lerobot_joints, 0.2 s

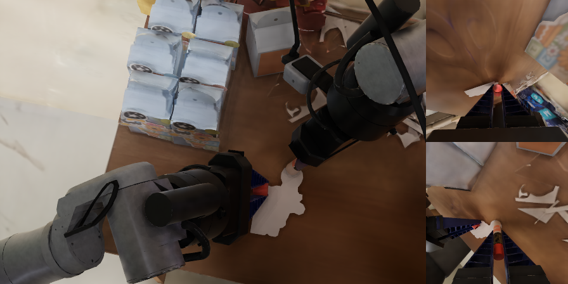R joints -81 -41 59 -67 -99 88 -92, 407 -72 40, -18 32 -93, 67 -65 -35, 18. L joints -32 26 -34 -126 31 85 -64, 361 -21 18, 41 -42 -81, 91 14 38, 18. Camera 147 5 949, 28 6 -96, 20 -98 0
{"right_j1.pos": -81.4, "right_j2.pos": -40.5, "right_j3.pos": 59.2, "right_j4.pos": -67.4, "right_j5.pos": -99.1, "right_j6.pos": 88.5, "right_j7.pos": -91.7, "right_grip.pos": 17, "left_j1.pos": -31.7, "left_j2.pos": 26.4, "left_j3.pos": -34.4, "left_j4.pos": -125.9, "left_j5.pos": 31.1, "left_j6.pos": 85.1, "left_j7.pos": -64.2, "left_grip.pos": 17}

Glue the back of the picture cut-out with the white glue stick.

{"right_j1.pos": -81.8, "right_j2.pos": -40.8, "right_j3.pos": 59.1, "right_j4.pos": -67.8, "right_j5.pos": -99.2, "right_j6.pos": 89.0, "right_j7.pos": -91.2, "right_grip.pos": 0, "left_j1.pos": -32.1, "left_j2.pos": 26.4, "left_j3.pos": -34.1, "left_j4.pos": -126.2, "left_j5.pos": 31.6, "left_j6.pos": 86.4, "left_j7.pos": -64.5, "left_grip.pos": 0}
